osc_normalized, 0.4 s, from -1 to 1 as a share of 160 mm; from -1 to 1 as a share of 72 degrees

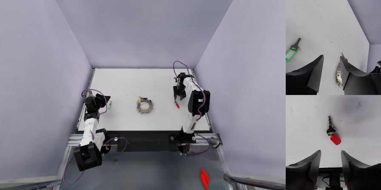R 327 -307 82, 3 -1 -100, -6 -100 1, 46. L 292 295 158, 91 -13 -40, 26 -59 77, 38. Camera -165 8 956, 52 0 -85, -1 -100 0

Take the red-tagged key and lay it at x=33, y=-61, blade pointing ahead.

[0.002, 0.000, -0.004, 0.000, 0.000, 0.000, 0.02, 0.000, 0.000, 0.000, 0.000, 0.000, 0.000, 0.18]
